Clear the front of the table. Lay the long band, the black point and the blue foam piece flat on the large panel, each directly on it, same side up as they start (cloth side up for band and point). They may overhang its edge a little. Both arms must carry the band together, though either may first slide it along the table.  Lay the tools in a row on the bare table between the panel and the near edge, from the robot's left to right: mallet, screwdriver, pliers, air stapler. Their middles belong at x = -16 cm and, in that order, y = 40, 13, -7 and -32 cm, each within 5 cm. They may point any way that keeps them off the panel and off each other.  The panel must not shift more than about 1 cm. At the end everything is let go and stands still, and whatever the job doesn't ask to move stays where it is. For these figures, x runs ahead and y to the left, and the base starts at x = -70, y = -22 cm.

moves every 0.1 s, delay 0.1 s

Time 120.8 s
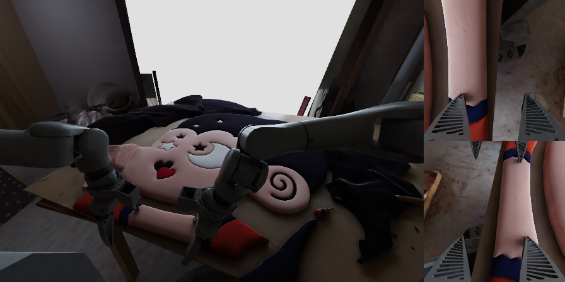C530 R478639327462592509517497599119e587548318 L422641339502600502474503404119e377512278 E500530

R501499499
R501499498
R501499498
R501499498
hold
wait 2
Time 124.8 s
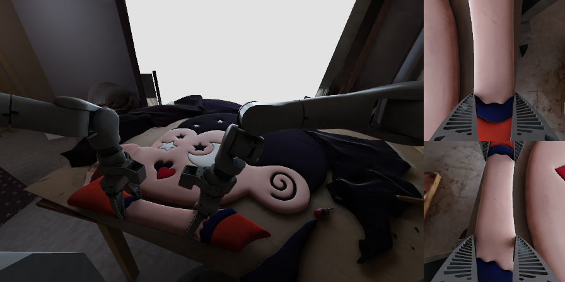C530 R479627339462592507517499599082e586537321 L423630353502600501473501404078e385499291 E500530

R506460516502499501490 L508460514502499500490e510473500
R512467525e511470499 L512464522502498501490
R517480533501498501490e513475496 L517478528501497501490
R519488540501497501490 L519490531501497500490
R521494541500496501490 L522499533500496500490
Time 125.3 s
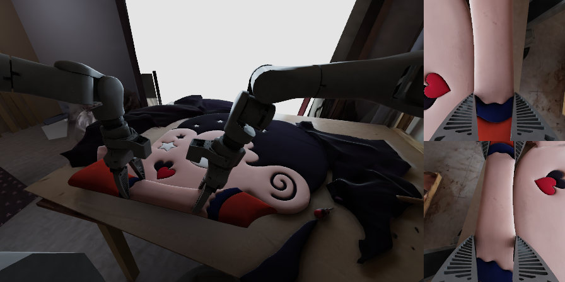C530 R486615351462592508513497599082e590526321 L430615363502600502476503403077e392490295 E500530

R523497543500496501490 L523502534500496501490e536493534
R526497546500496501490 L526503538500496501490e540496536
R527496550500496501490 L527501541500496501490
R529502554500495501490 L530507544500495501490
R530508556500495501490 L530514544500494501490
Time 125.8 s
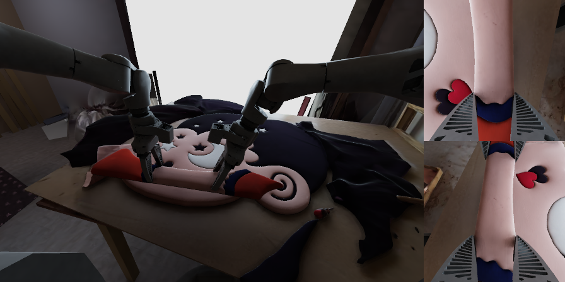C530 R499614372462592505506497600082e593524319 L442615380502600503483503401077e408490309 E500530

R529519553500495501490 L529526541500495501490
R527529549500495501490e480529508 L528534538499495501490
R523534539500496500490e477532508 L524536529499496500490
R518534530500497500490 L520534522499497500490
R510527518 L512527512e531524511
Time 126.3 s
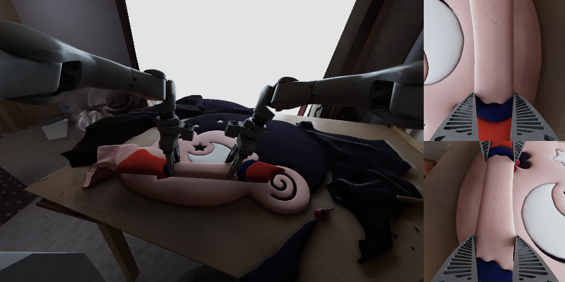C530 R514626398460592502498497600082e586533322 L456628401501600503492504400076e430503324 E500530

R505521509 L507521505e522516506
R501514504 L503513501
R501510502 L502510499
R500506501500499500523 L502506498499500500523
R500504501500499500523 L501503498499500500523
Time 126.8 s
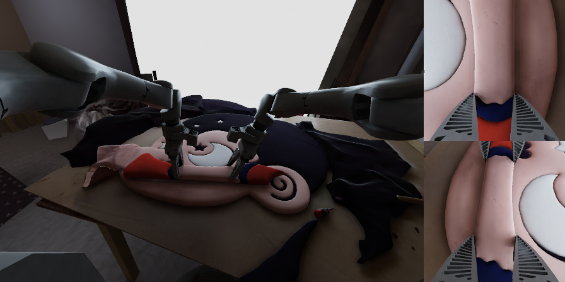C530 R515632400460592501498498600082e582538323 L457634403501600503493503400077e437509326 E500530

R499502500500499500521 L501502498499500500522
R500502499 L499502499500500500505
R500502500 L499502498
R500502500 L499501499
L498500500
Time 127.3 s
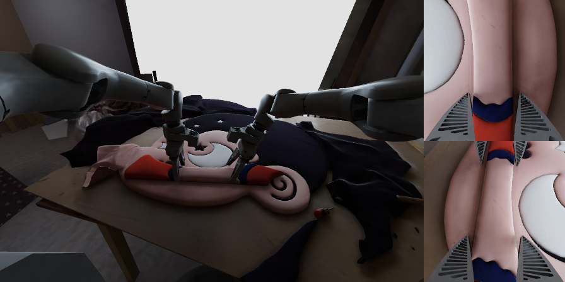C530 R515632400460592501497498600102e581538323 L458634402501600503492503400097e437509326 E500530

hold
hold
hold
hold
R500495500 L500495500
R500489500 L500489500
